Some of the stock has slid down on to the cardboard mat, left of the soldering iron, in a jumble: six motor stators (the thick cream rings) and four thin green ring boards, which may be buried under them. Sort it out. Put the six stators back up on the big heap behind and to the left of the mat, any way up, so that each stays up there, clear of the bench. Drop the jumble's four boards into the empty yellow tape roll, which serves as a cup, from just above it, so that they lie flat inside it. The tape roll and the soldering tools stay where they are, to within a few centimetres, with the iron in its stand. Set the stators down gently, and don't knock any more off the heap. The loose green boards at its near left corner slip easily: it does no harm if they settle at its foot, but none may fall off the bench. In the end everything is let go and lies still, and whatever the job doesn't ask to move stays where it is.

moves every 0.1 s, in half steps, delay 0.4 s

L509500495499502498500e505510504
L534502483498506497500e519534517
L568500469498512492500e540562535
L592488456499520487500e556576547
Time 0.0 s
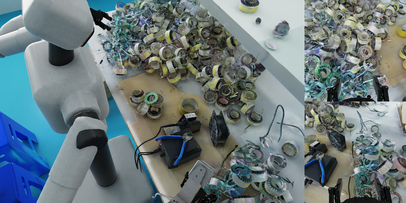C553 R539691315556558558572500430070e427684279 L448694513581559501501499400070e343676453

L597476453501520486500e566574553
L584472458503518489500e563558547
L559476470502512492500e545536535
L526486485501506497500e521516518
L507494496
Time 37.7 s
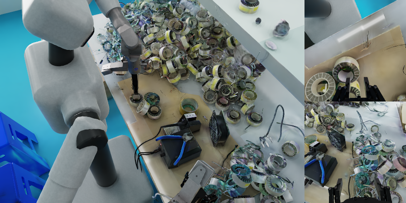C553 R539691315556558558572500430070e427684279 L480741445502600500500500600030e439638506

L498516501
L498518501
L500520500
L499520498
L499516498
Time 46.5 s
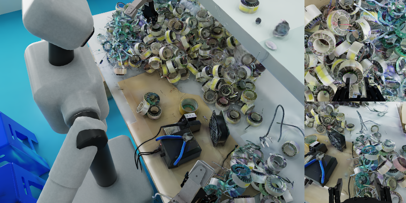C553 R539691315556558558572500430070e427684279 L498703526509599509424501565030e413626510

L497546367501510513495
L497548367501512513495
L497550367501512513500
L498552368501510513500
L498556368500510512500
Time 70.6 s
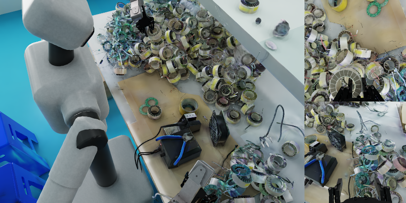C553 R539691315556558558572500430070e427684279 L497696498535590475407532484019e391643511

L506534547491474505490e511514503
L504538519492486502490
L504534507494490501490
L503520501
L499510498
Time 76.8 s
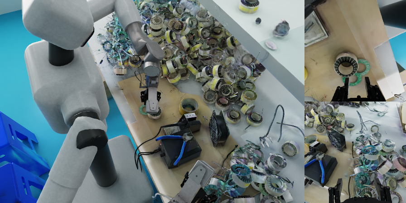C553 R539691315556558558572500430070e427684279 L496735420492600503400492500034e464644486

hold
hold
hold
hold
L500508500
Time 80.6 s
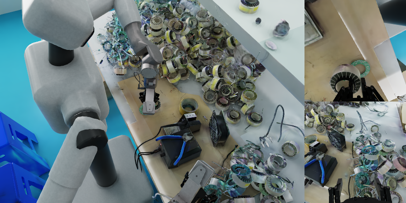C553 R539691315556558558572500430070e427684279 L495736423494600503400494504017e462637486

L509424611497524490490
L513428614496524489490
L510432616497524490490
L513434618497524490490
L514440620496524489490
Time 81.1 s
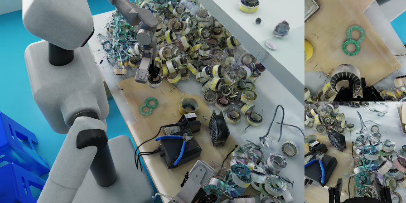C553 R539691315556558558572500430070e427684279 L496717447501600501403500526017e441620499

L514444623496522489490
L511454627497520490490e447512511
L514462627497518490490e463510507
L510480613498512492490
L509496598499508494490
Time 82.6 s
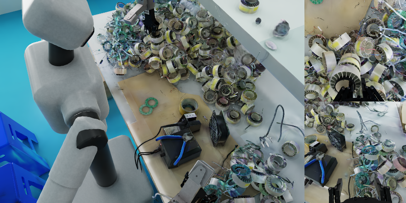C553 R539691315556558558572500430070e427684279 L499705506512599491424515563017e411627510

L504496500
L503496501
L503496501
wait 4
L502502499
L503504496
L503506496
L501508497
L499508498
L499510498
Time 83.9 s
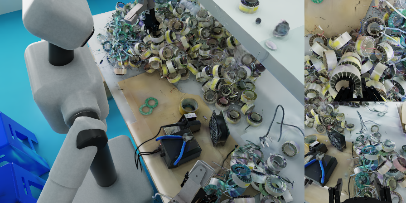C553 R539691315556558558572500430070e427684279 L500704506513599492424515563017e412627510

L499510498
L496510497
L496510497
L496512497
L500500500
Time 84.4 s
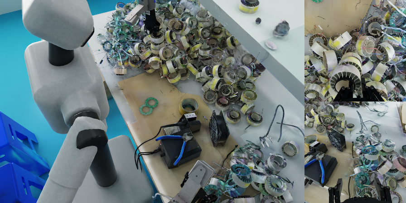C553 R539691315556558558572500430070e427684279 L501705506513599492424515563017e412627510

L500500500500500500490
hold
hold
L499502498500500500515
L499502498500500500515
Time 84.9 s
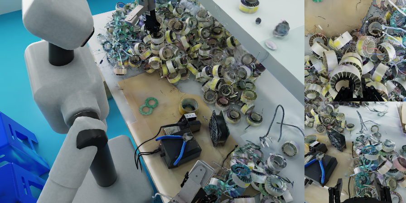C553 R539691315556558558572500430070e427684279 L501706506513599492424515564017e412627510

L499502498500500500512
hold
hold
hold
hold
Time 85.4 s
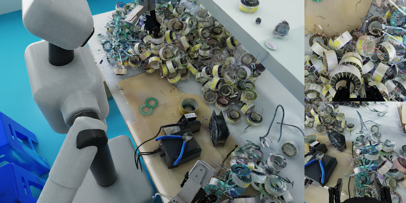C553 R539691315556558558572500430070e427684279 L501706506513599492425515564029e412627510

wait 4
L497482502
L495466503
L496452505
L497446504
L497442483502502499500
L495440462503504501500
L493482422504508503500
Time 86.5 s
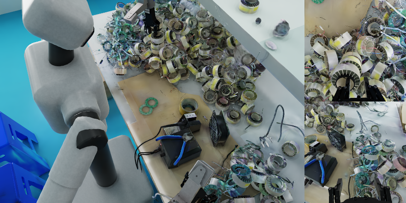C553 R539691315556558558572500430070e427684279 L500702506513599492424515564030e411626510

L493526396504510503500e510480492
L487564386503514505500e524488494
L485578394507514508500
L485590396505514509496
L486594398505516509500
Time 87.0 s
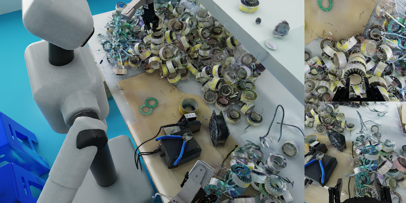C553 R539691315556558558572500430070e427684279 L499693496512599493426514565030e411622508

L485600403505516509500
L483602404503516510500e587528488
L484604406503514510500e592542485
L488604404502512508500
L487598416502512508500
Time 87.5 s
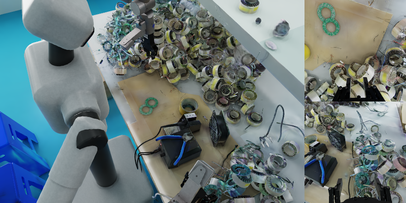C553 R539691315556558558572500430070e427684279 L497713470508600496433508573027e422621506

L489590426502510508500
L493574447503506505500
L494560460502506503500e541552484
L495548478e523546492
L496540481
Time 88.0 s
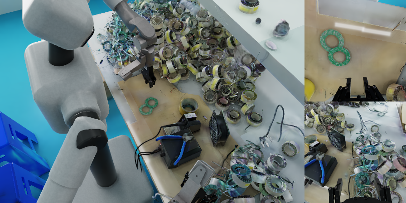C553 R539691315556558558572500430070e427684279 L495737449502600499440502580026e443629501

L500522491
L499510498
hold
hold
hold
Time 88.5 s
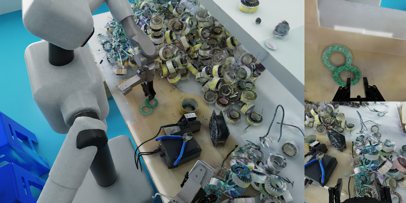C553 R539691315556558558572500430070e427684279 L494750441500600500443500582026e453638497

L499504503
L498504505
L498506505
L500506504
L499508503
L499508503
L498508501
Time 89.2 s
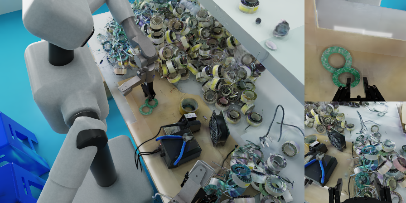C553 R539691315556558558572500430070e427684279 L494751441500600500443500582026e453639497

L500506500
L500506500e497516504
L500508500e497516504
L501508497
L503506501
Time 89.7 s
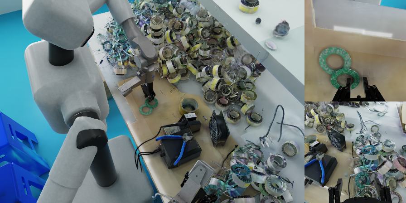C553 R539691315556558558572500430070e427684279 L494753442500600500443500582026e453640497

L500500500
hold
hold
hold
L500504500500500500494
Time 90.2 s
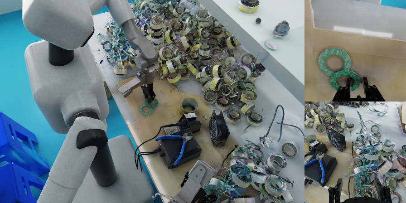C553 R539691315556558558572500430070e427684279 L494754442500600500443500582026e453642497

L500508500500500500494
L500508500500500500488
L500506500500500500488
L498504501500500500490
L498504501500500500491
L498504501500500500494
L498502501500500500495
L498502501501500502504
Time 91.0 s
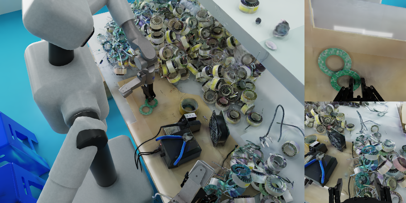C553 R539691315556558558572500430070e427684279 L494754442500600500443500582016e453642497

hold
L500486500
L500470500
L520452496
L538442490
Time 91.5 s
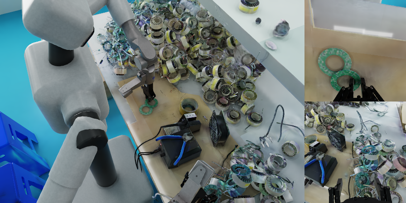C553 R539691315556558558572500430070e427684279 L495754442500600500443500582015e453642497

L579442481503500496500
L605444476
L629458469504500495500
L638470469507500496500
L624484468
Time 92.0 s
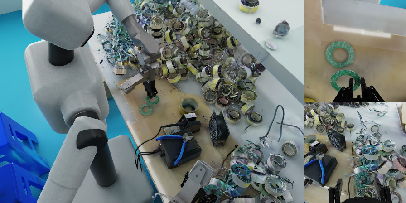C553 R539691315556558558572500430070e427684279 L498746440498600501443499582015e455639495

L610494471
L582502479502498499500
L564506483e532514439
L541512487e523510455
L528518496
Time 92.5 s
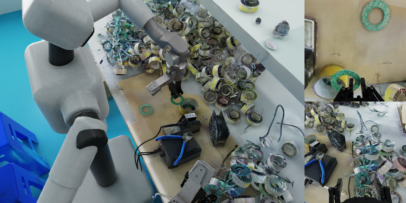C553 R539691315556558558572500430070e427684279 L528738434500600505443496582015e469639479

L511514499
L503506498
hold
hold
L500500500500500500516
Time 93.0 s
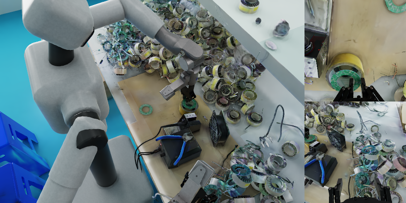C553 R539691315556558558572500430070e427684279 L539741431500600505442496582015e475643468

L500500500500500500516
L500500500500500500512
hold
hold
hold
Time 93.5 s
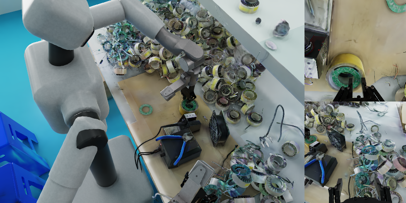C553 R539691315556558558572500430070e427684279 L540741430500600505442496582023e475643468

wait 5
L491484500
L481470499
L453470501
L428480501
L397498500496502500495
L380510503496502500495
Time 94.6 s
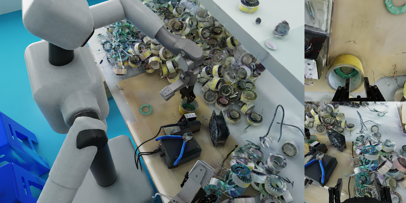C553 R539691315556558558572500430070e427684279 L538740430500600505442496581030e474642469

L369522507
L369526504497502502500
L382532502495502503500
L395534504
L417534503
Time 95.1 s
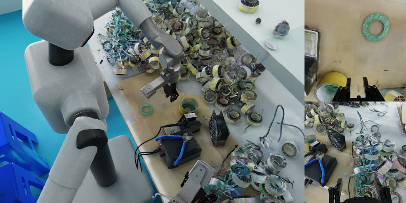C553 R539691315556558558572500430070e427684279 L517739431501600503442498581026e466635482

L432532501
L460532502
L475532500498500501500
L488518500
L493506499
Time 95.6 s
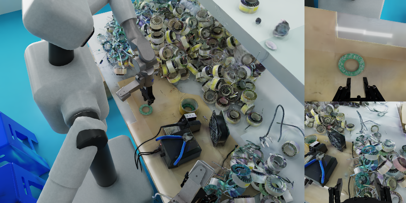C553 R539691315556558558572500430070e427684279 L492747431501600501442499582026e458636492

hold
hold
L498502501
L497504499
L496506500
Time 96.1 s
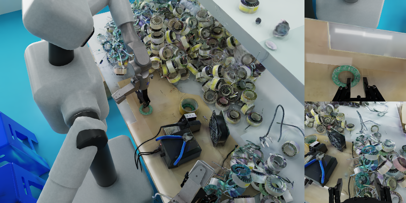C553 R539691315556558558572500430070e427684279 L488751431500600501443500582026e458638493

L496506500
L497506499
L499508498e495516507
L500508500e495516507
L500506500
L503506501
L503506501
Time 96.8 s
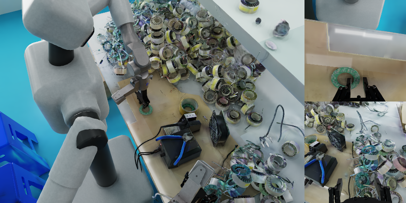C553 R539691315556558558572500430070e427684279 L487753431500600501443499582026e458639493

L500500500
hold
L500498500
hold
L500502500500500500494
L500508500500500500494
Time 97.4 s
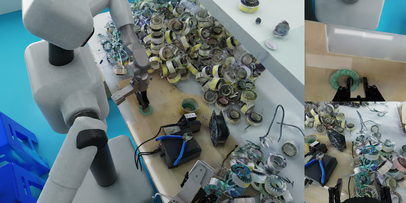C553 R539691315556558558572500430070e427684279 L487754431500600501443499582026e458642493

L500506500500500500488
L500504500500500500488
L498500501500500500490
L501500502500500500492
L500500500500500500495
L503486501500500500495
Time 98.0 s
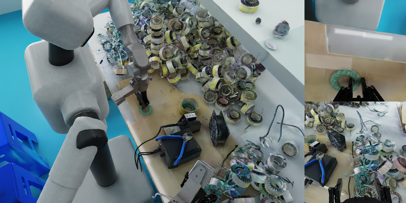C553 R539691315556558558572500430070e427684279 L487754431500600501443500582016e457642493

L505472502500500500504
L527460499
L545458498
L577456498
L595456498
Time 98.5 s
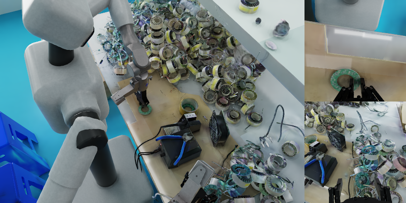C553 R539691315556558558572500430070e427684279 L487753432499600501442499582014e458641493

L616458499
L625462499
L632468498
L628474495
L610486496
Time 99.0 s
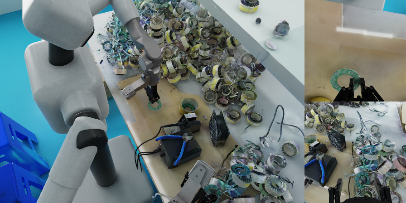C553 R539691315556558558572500430070e427684279 L501743431499600500443499582014e460637490

L592492497
L569502496
L555506497
L533516498
L520522498e511510475
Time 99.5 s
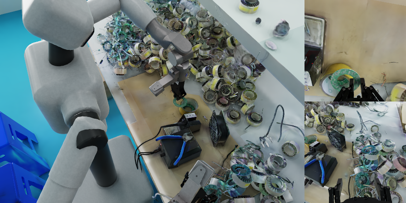C553 R539691315556558558572500430070e427684279 L530737431500600501443499582014e470639477

L508516498e507502484
L501504502
hold
hold
hold
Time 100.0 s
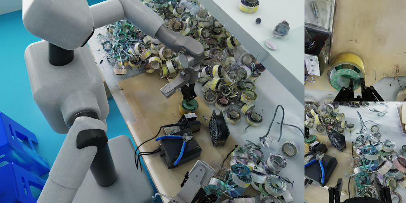C553 R539691315556558558572500430070e427684279 L540740430500600500442500582014e474643470

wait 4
L500500500502500499517
L500500500502500499517
L500500500500500500513
hold
hold
hold
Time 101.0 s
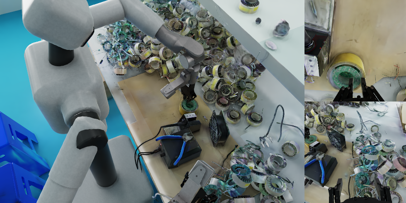C553 R539691315556558558572500430070e427684279 L540741430500600501442499582022e475643469

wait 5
L500486500
L500472500
L503456501500502500518
L502448499500502500518
L502450499502500499512
L502456499
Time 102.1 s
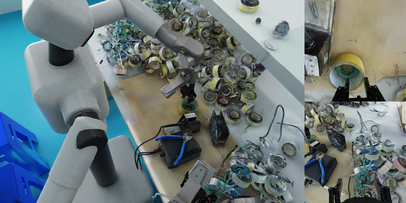C553 R539691315556558558572500430070e427684279 L540739431500600501442499582030e475642469

L502474499
L503488501e499484498
Le499488498
hold
hold
